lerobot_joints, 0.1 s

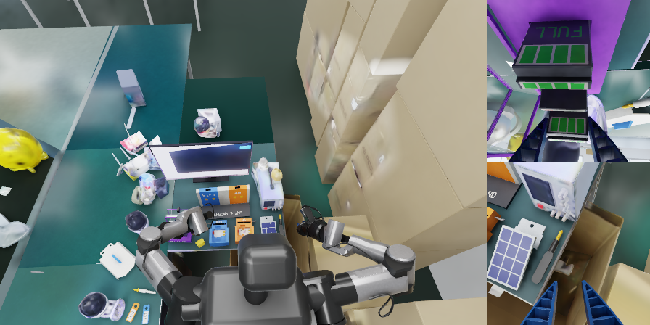R joints -31 -97 57 -128 142 -29 139, 362 -278 173, 52 25 -82, 43 -90 0, 26. L joints -63 55 -84 -88 46 85 125, 393 401 92, 14 59 -79, -99 14 -7, 41. Camera -94 36 1450, 55 -3 -83, -5 -100 0
{"right_j1.pos": -30.5, "right_j2.pos": -97.1, "right_j3.pos": 57.1, "right_j4.pos": -128.3, "right_j5.pos": 141.8, "right_j6.pos": -28.7, "right_j7.pos": 139.3, "right_grip.pos": 26, "left_j1.pos": -62.9, "left_j2.pos": 54.8, "left_j3.pos": -84.1, "left_j4.pos": -88.0, "left_j5.pos": 45.8, "left_j6.pos": 85.4, "left_j7.pos": 125.1, "left_grip.pos": 41}

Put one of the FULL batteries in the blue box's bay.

{"right_j1.pos": -30.5, "right_j2.pos": -97.1, "right_j3.pos": 57.1, "right_j4.pos": -128.3, "right_j5.pos": 141.8, "right_j6.pos": -28.7, "right_j7.pos": 139.3, "right_grip.pos": 26, "left_j1.pos": -66.4, "left_j2.pos": 61.7, "left_j3.pos": -80.5, "left_j4.pos": -97.4, "left_j5.pos": 49.7, "left_j6.pos": 90.7, "left_j7.pos": 126.3, "left_grip.pos": 22}
